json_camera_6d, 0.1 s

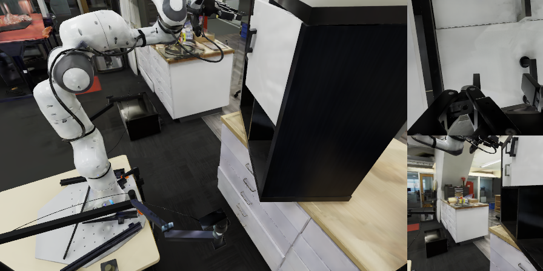R 139 -498 899, 93 8 35, -18 -73 66, 54. Camera 843, 2 -77 -64
{"arm": {"position": [0.139, -0.498, 0.899], "rotation": [-0.308, 0.680, 0.665, -0.182, -0.729, 0.660], "gripper": 0.054}}

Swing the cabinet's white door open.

{"arm": {"position": [0.116, -0.411, 0.864], "rotation": [-0.430, 0.645, 0.632, -0.173, -0.745, 0.644], "gripper": 0.054}}
